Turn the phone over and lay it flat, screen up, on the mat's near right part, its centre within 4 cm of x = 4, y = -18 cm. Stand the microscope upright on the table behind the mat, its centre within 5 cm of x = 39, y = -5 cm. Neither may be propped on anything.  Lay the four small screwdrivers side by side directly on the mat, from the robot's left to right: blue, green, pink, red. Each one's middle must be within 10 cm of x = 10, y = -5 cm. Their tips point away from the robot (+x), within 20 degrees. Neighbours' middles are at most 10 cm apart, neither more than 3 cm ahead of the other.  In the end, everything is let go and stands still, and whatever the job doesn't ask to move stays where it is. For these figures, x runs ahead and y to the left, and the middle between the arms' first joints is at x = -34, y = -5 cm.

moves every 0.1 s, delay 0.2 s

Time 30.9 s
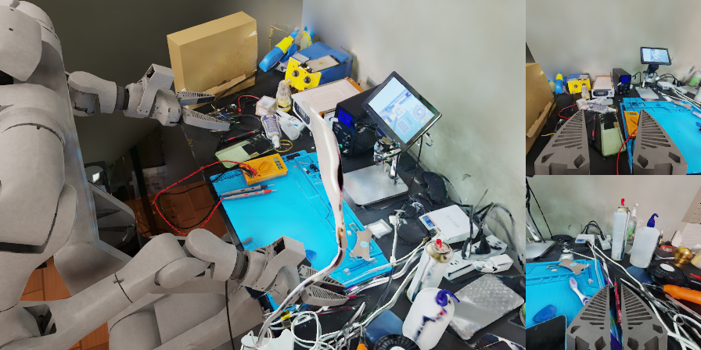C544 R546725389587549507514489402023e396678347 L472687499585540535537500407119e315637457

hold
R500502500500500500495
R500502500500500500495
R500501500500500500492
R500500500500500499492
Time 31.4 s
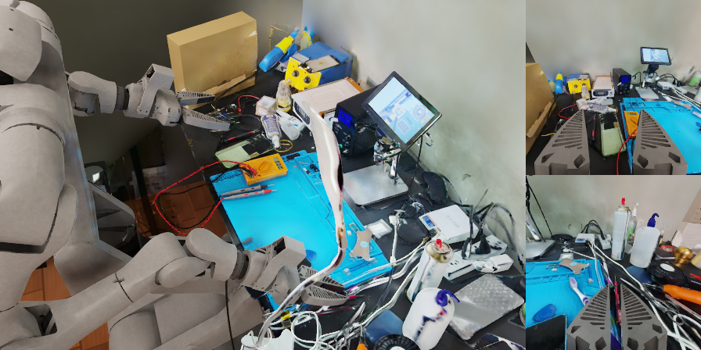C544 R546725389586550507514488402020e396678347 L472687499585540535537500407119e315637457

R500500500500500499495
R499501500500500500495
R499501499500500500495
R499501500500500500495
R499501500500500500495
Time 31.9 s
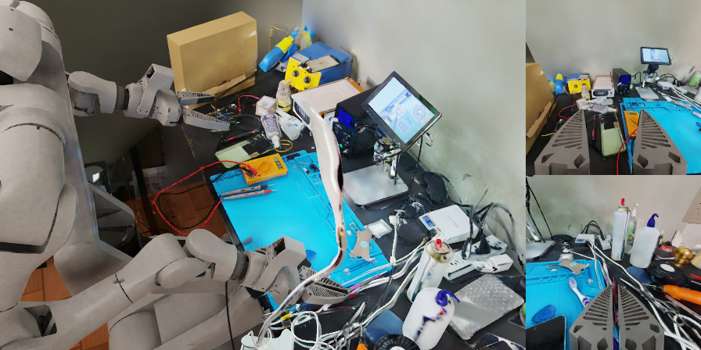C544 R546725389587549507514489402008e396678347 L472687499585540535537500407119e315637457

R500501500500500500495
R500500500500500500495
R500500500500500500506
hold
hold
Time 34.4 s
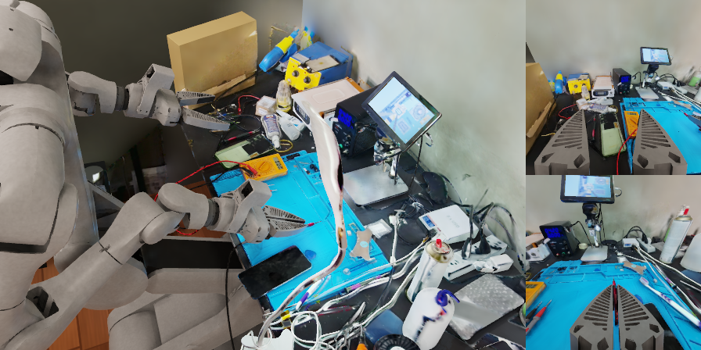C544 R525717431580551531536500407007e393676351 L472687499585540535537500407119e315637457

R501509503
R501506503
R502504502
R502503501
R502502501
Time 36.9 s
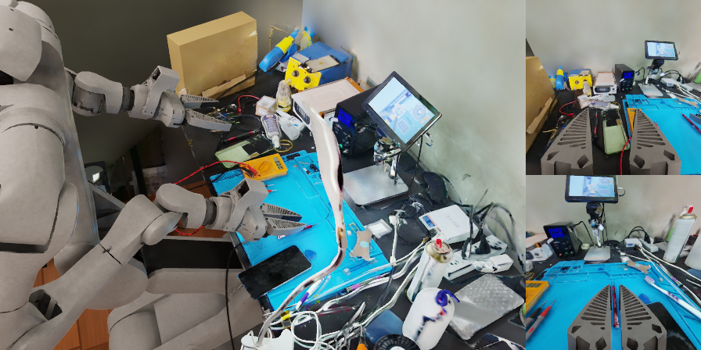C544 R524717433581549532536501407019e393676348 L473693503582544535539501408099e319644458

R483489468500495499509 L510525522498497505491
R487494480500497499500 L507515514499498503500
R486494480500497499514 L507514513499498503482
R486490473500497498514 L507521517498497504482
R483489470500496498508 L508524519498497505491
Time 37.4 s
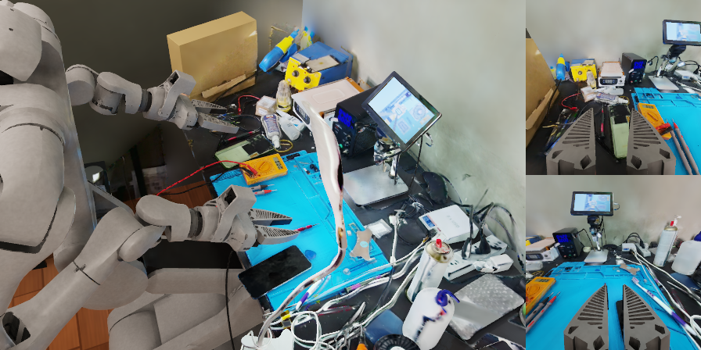C544 R518710422580548536541501409036e387671334 L476704512577552537543501410077e328657462

R485494480500497500500 L507516514498498503500e516514513
R487496484500497500514 L506513512499498502483e513510511
R490495484501498499514 L505513512499498503482
R490495485501498499508 L504513510499499503490
R490497488 L504509508499499502500
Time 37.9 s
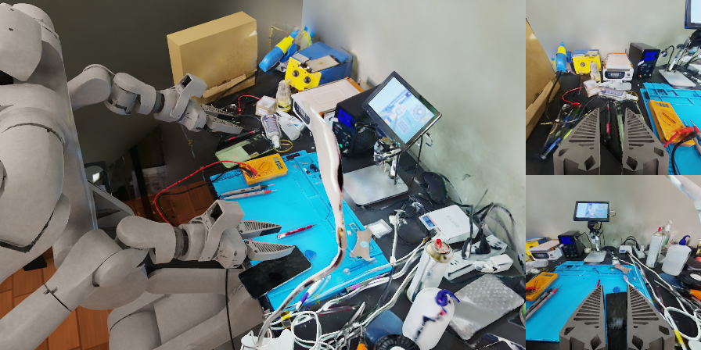C544 R513705410580545540545500411055e381662321 L479713519572557539547501412048e336664467

R492497490500498500500 L503508506
R494497492 L502507505499499501500
R496498494 L502506505
R497498495 L502504504500499501500
R497497495500499499500 L501504503
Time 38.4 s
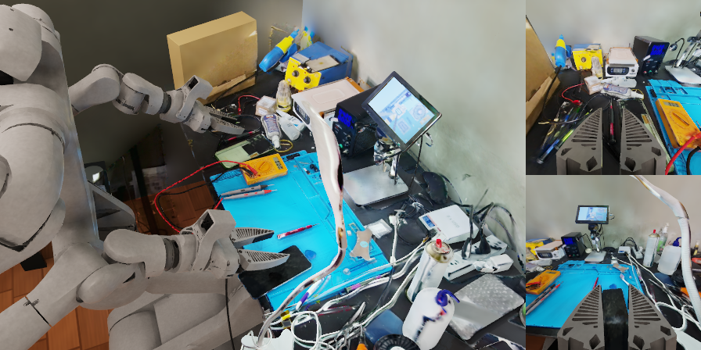C544 R510703405579545542547500412059e377654314 L480717522570560539548501412042e341668469

R497497496 L501505502499500502500
R497498496 L501505503
R498499496 L502503503
R499499498 L501502501
hold
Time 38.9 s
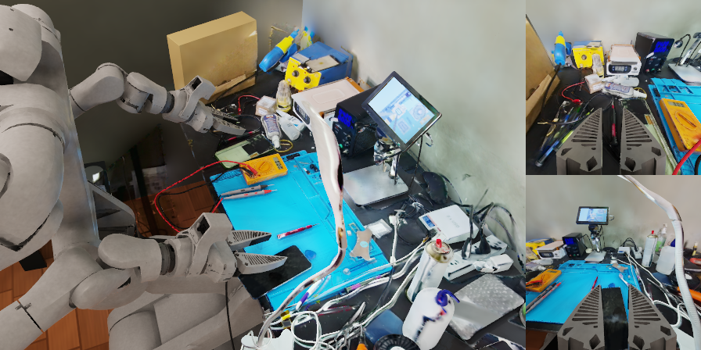C544 R509702403579544543548500412059e376650312 L480719524568561539549502413042e343669470

hold
hold
L501502501500499500495
L502504501500499500495
L503505502500498500492
L503504504501498500492
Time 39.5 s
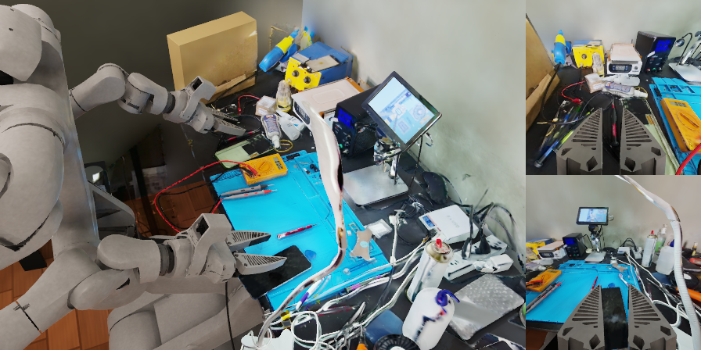C544 R508702402579544543548500412059e376650311 L481720524568562539549501413040e343669470

L503503504501498500492
L503503505501498500492
L502504504500499499494
L501504503
L500504501
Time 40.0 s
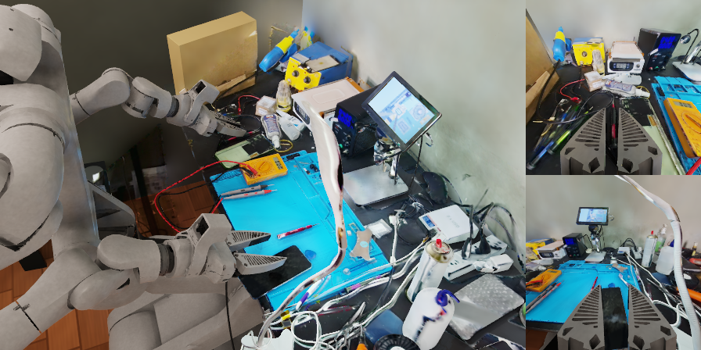C544 R508702402579544543548500412059e376650311 L482723525567562541551502414024e345671470

L499505501
L500506500
L500505501
L500504501
L499505501
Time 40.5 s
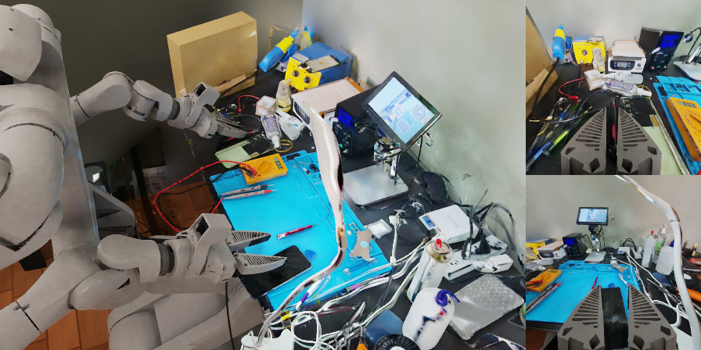C544 R508702402579544543548500412059e376650311 L482725525567561541551501414023e345671469

L499506501
L499504501
hold
L499501500501500501495
L499501500501500501495
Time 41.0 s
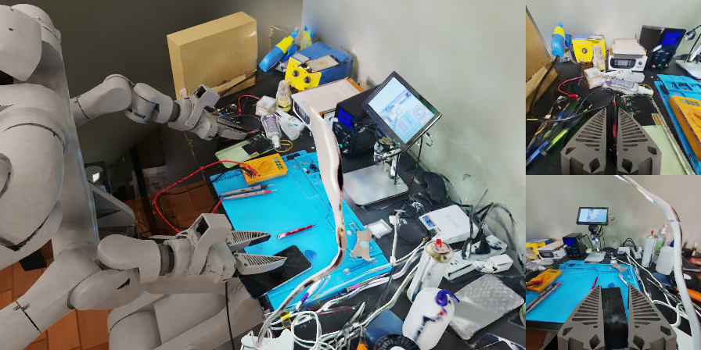C544 R508702402579544543548500412059e376650311 L482727526567561541551501414023e345670470

L500500499500500500492
L499500500500500500492
L499500500500500500493
L500500500500500500495
L500500500500500500495
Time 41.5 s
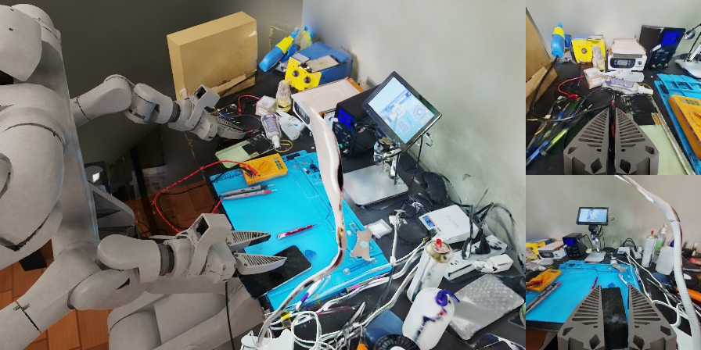C544 R508702402579544543548500412059e376650311 L482727526567561541551502414011e345670470

L500500500500500500495
L500500500500500500495
L500500500500500500506
hold
hold
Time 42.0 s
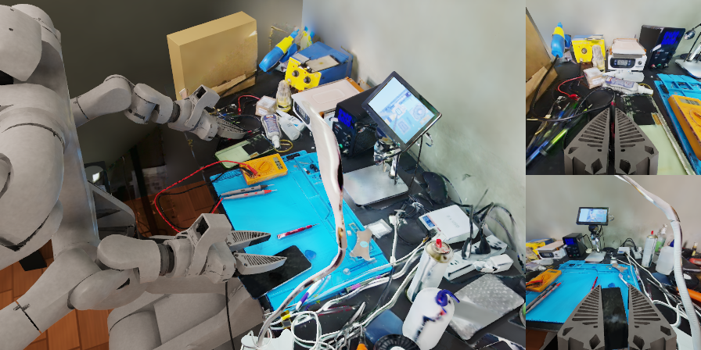C544 R508702402579544543548500412059e376650311 L482727526567561541551502414009e344670470

hold
hold
L492490495
L485479490
L496472477500501500500
L510469466500503500500
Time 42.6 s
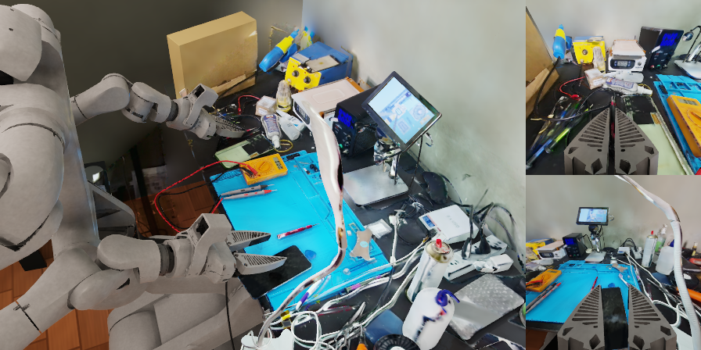C544 R508702402579544543548500412059e376650311 L480724525567561542551502414009e344670469

L519476464499505500500
L521483468500506500500
L521488469500507499500
L513491482500504499500e507502511
L512493483500504500500
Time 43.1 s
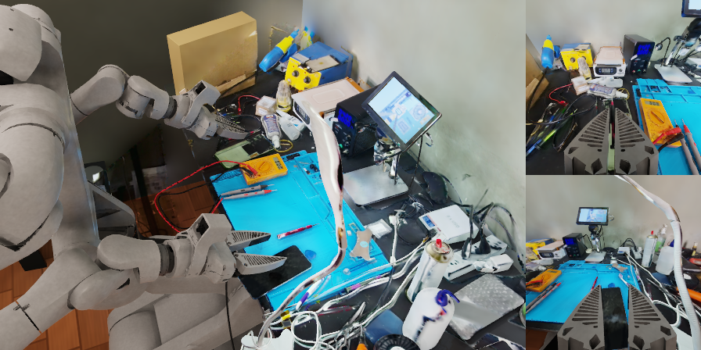C544 R508702402579544543548500412059e376650311 L486714509570562536545502411009e347673467

L517494475501506500500
L521492468500508499500
L514494482500504499500
L513495481501503500500
L516497473501504500500e517506510
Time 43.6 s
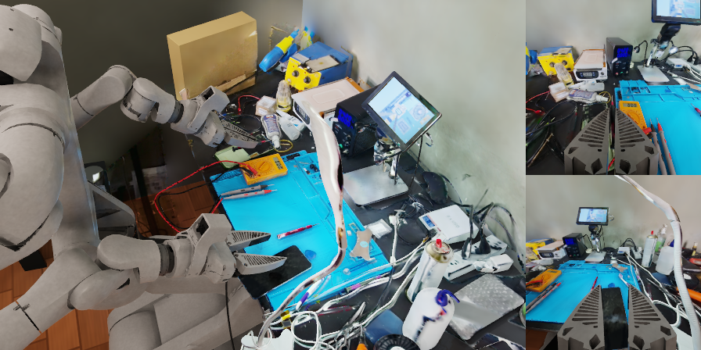C544 R508702402579544543548500412059e376650311 L493712497573562529536501407009e353675472

L519496470500505500500e520506511
L513496483500503499500
L513497482
L515500473501501500500
L518499469e523509497
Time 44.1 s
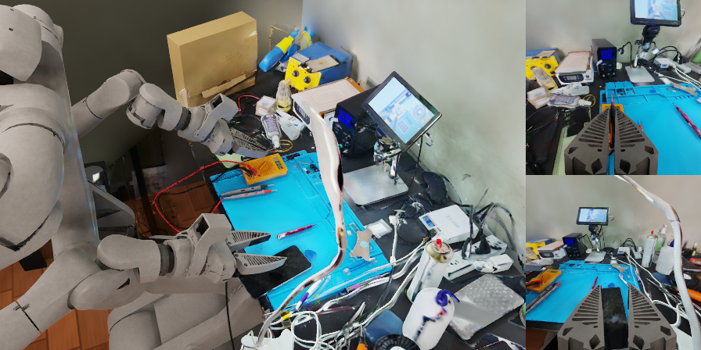C544 R508702402579544543548500412059e376650311 L500711485575562525530501405009e360678474

L512499483e515504503
L512499482
L515500474
L518501468500500499500
L513499482
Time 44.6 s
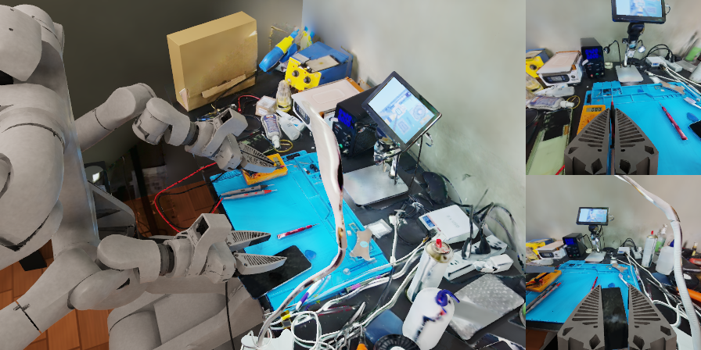C544 R508702402579544543548500412059e376650311 L506712472574562524529502404009e369681472

L512499483
L515500476
L518500468e519505474
L513498481e511503478
L512504479498501499500
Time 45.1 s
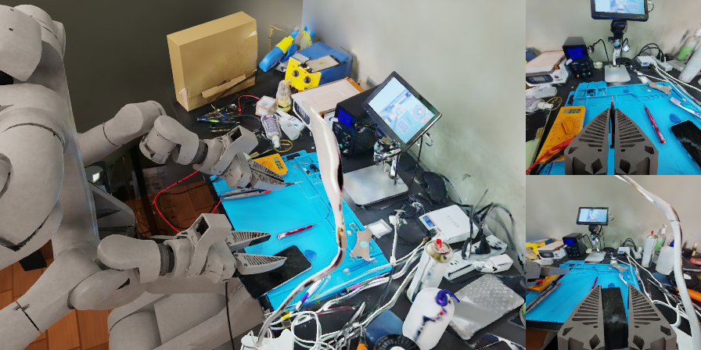C544 R508702402579544543548500412059e376650311 L512714459575562524529503404009e377683466

L512510476
L513511475e509501485
Re500499499 L508505489e506501491
L505502493
L503507494
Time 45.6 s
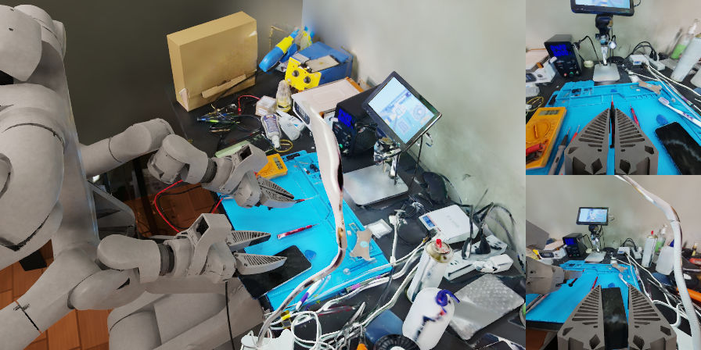C544 R508702402579544543548500412059e376650311 L518717448575562523528502404009e381684459

Re500499499 L503506496e502500502
L502508498
L502509497
Re500499500 L502506498e501500502
L502505499
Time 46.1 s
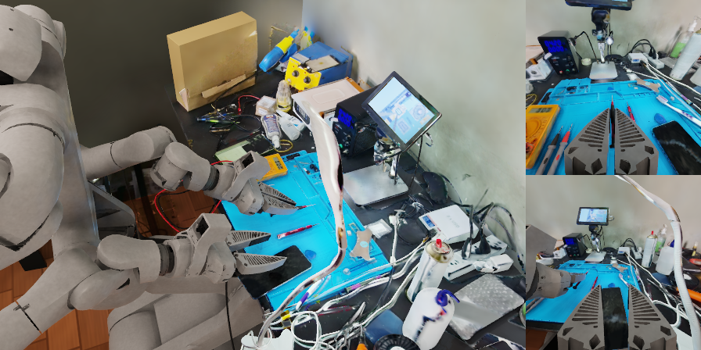C544 R508702402579544543548500412059e376650311 L519721446575562523528501404009e382684459

Re500499500 L502502499e502500502
L502503498
L502504498
Re500499500 L501503498e502500501
L501502498
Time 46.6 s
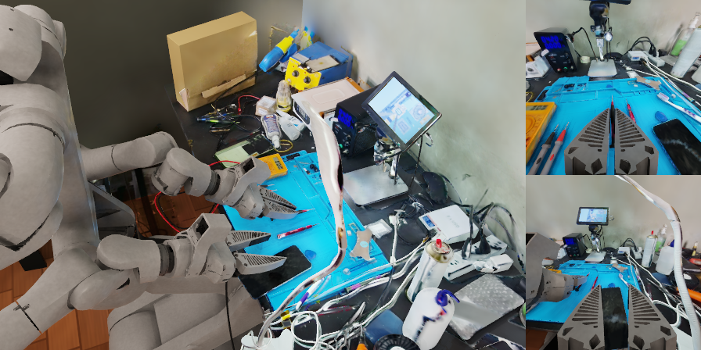C544 R508702402579544543548500412059e376650311 L519724445575562523528502404009e382684460

Re500499500 L502501498e502500501
L502502498
L502503498
Re500499500 L501502498e502500501
L502502498
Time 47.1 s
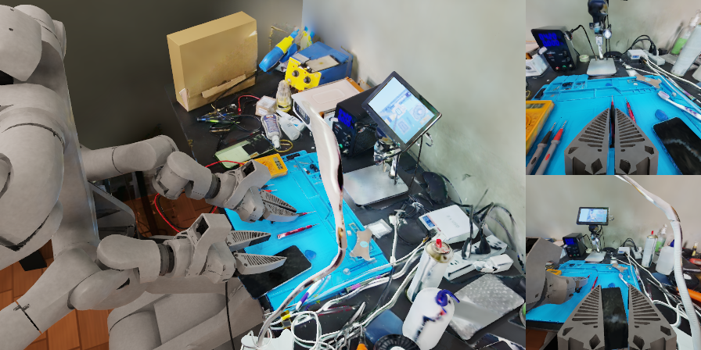C544 R508702402579544543548500412059e376650311 L519725445575562523528502404009e382684460

L502501498
L501500499500500500514
L500500499500500500511
L501500499500500500508
L500500500
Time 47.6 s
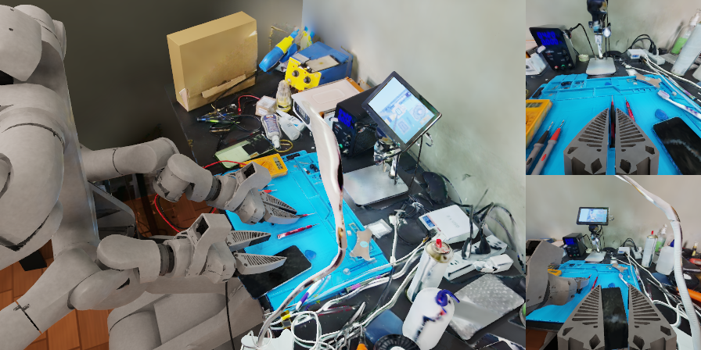C544 R508702402579544543548500412059e376650311 L520726444575562523528501404015e382684461

hold
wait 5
L496480505
L491460510
L487466520e489499492
L483484526e479498500
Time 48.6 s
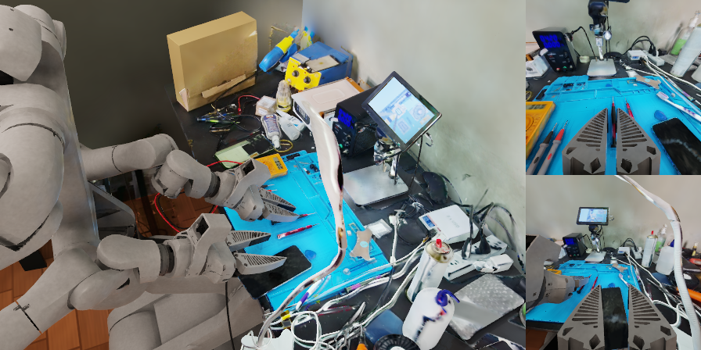C544 R508702402579544543548500412059e376650311 L519721446575562523528502404019e381684461

L479494530
L486497518
L486498517500501500506
L483498524500501500506
L480497531500500500505
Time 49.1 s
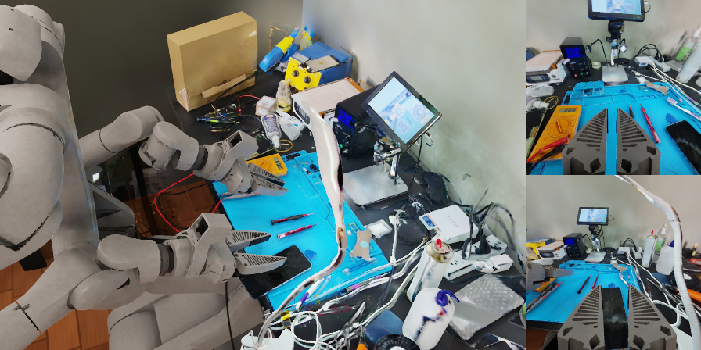C544 R508702402579544543548500412059e376650311 L512714458575561524529502404020e374683462

L485499518
L485499518
L483498524
L480497530
L485498518
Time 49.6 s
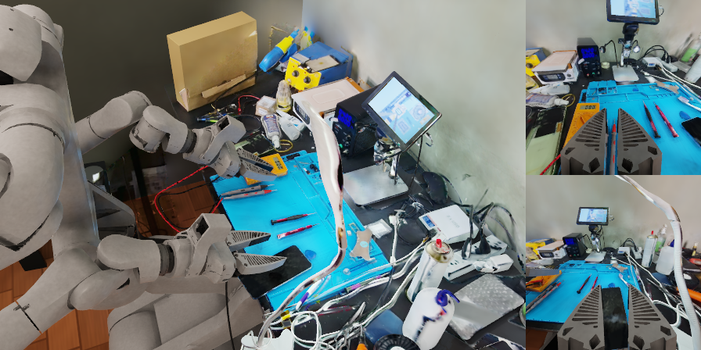C544 R508702402579544543548500412059e376650311 L504712471576561524529501404025e364680468

L486500517500503501505e483488520
L484500524500504501505e478483526
L482499531501503500500
L488499518
L488501518500504500500
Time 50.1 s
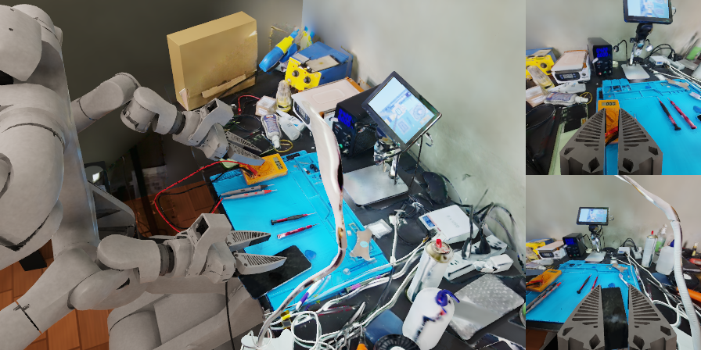C544 R508702402579544543548500412059e376650311 L496712485576562522527502404028e354674477

L487500525500505500500e476472527
L484502530500506500500e473466529
L488503518500505501500
L487505518500504501500
L486503525499505500500
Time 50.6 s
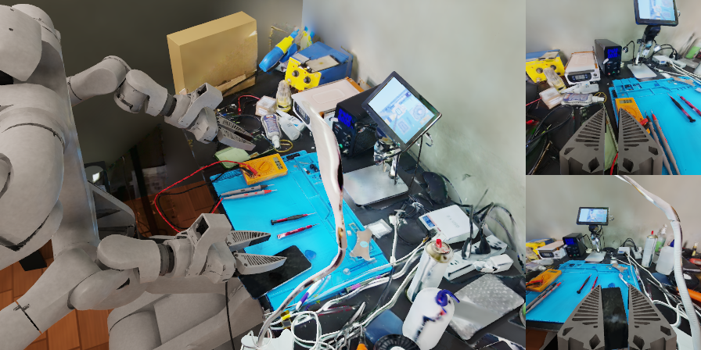C544 R508702402579544543548500412059e376650311 L490711498577561518521502402028e342662487

L484504531500506500500
L488505519500505501500
L488504520500505501500
L486502527500505500500
L484504532500506500500
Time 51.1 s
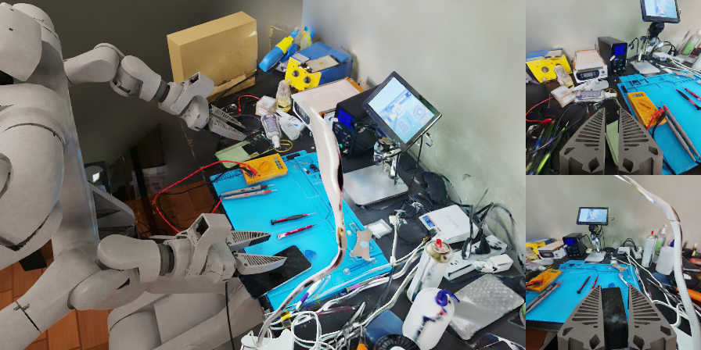C544 R508702402579544543548500412059e376650311 L484713510578561511513501401028e335651492

L488505521500504501500
L488505522501504501500
L487504527501505500500
L485506532501505500500
L489505521500504500500
